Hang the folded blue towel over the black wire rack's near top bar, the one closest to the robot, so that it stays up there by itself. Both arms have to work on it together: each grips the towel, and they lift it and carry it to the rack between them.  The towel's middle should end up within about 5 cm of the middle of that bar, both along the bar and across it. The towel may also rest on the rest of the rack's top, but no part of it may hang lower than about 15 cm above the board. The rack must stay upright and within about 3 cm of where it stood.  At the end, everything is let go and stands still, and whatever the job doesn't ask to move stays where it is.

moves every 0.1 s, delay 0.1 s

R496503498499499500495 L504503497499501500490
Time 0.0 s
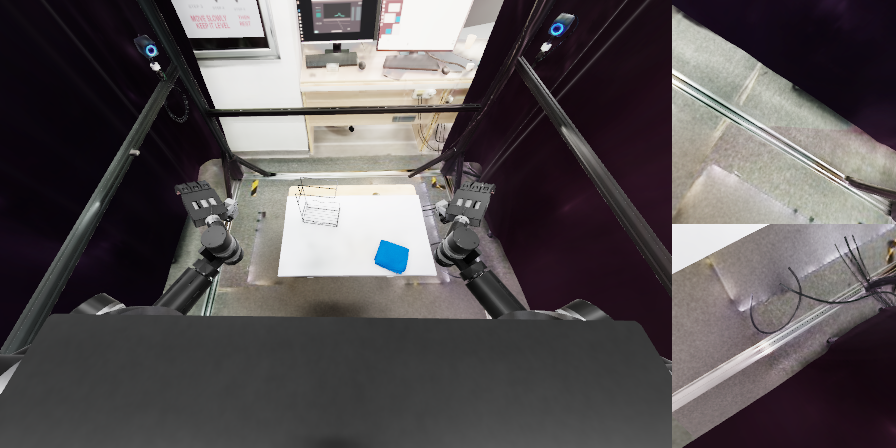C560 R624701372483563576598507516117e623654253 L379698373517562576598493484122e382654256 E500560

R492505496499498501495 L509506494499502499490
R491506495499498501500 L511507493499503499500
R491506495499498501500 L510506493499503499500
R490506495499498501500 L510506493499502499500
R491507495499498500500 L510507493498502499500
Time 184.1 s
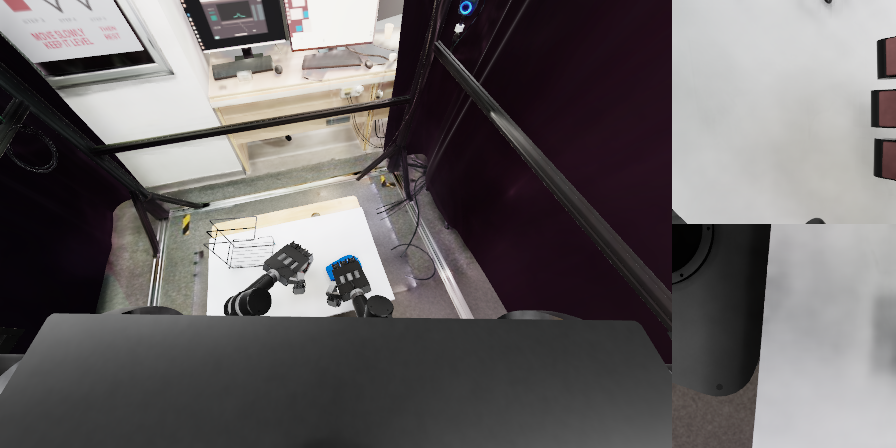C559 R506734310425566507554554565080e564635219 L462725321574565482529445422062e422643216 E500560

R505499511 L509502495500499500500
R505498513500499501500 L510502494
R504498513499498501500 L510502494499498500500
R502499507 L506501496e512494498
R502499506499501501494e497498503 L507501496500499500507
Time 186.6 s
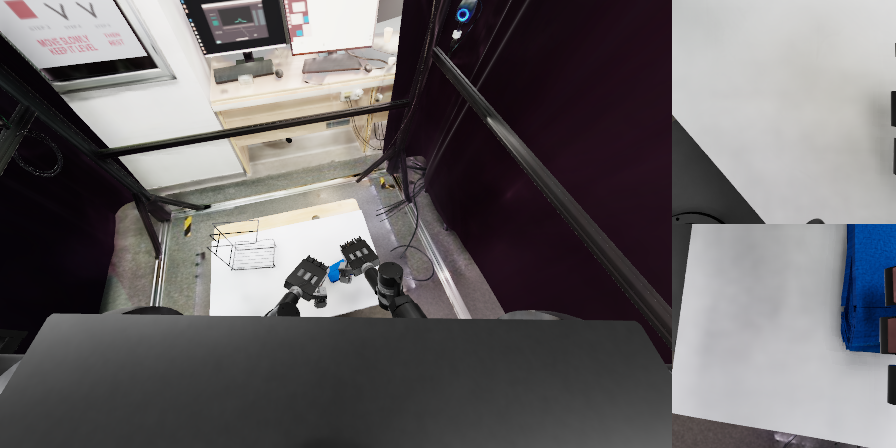C559 R513738331424565501547554569067e558636236 L476736308575565488537444426075e431637212 E500560

R501499504 L503500498500499500500
R501499503 L503500498
R501499503 L503500498
R501499503 L502500499
R501499502 L502500499
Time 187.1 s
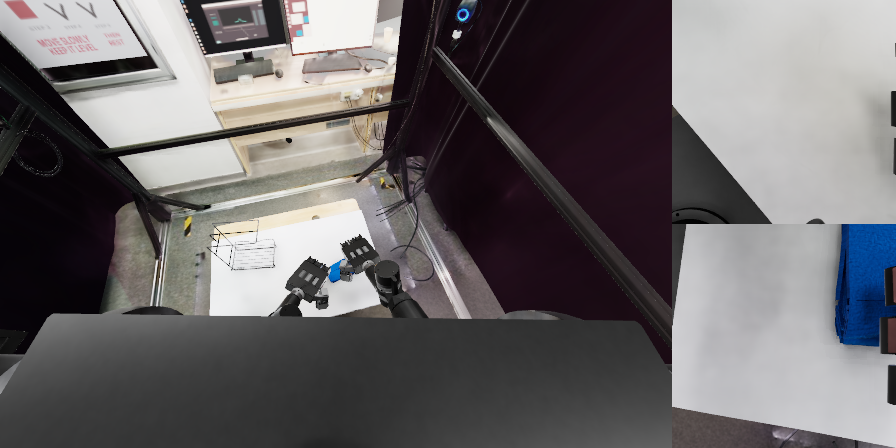C559 R513738333425566500547554570067e558636237 L477736307575565489537444426075e431636211 E500560

R500499502500499500500 L502500499
R500499502 L502500499
R501499502 L502499499
R501499502 L502499499500499500500
R501499502 L502500499
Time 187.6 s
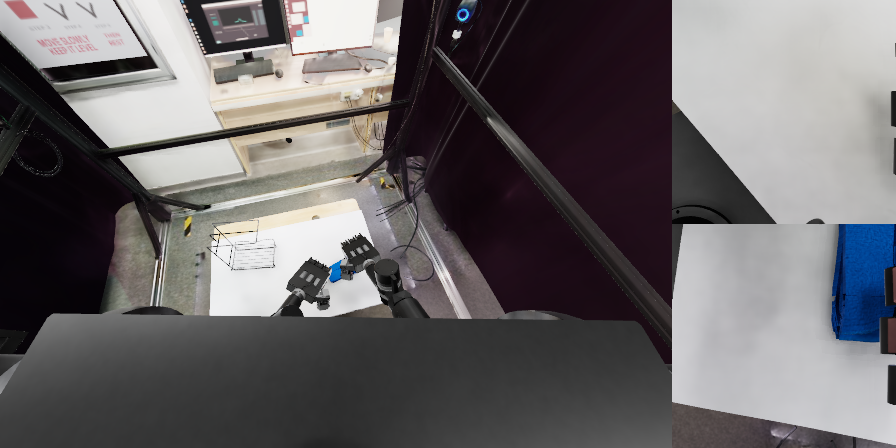C559 R514738334425566499547554570067e558636238 L478736306575565489538444426075e432636211 E500560

R500499502 L502500499
R500499502 L501500499
R501499502 L502500499
R501499502 L502500499
R500499502500499500500
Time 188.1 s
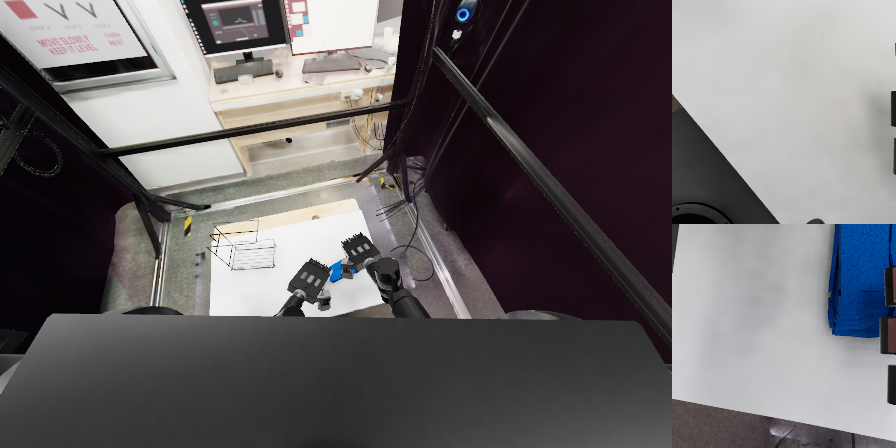C559 R514737335425566500547554570067e558636239 L479737306575565489538444426075e432635211 E500560

hold
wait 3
B501495506
B503491511
B505486515
B507483519
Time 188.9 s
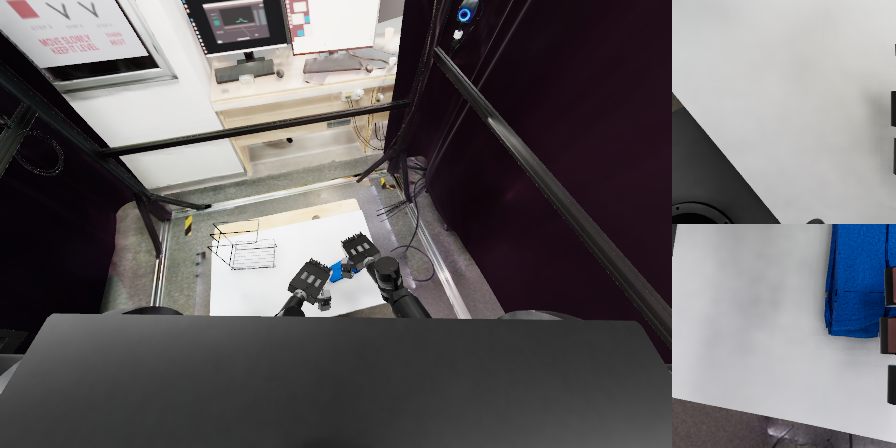C559 R514737335425566499546554570067e559636240 L479737306575565490538444427075e433635211 E500560

B508481521
B509480522
B509480522
B509480522
B510480523
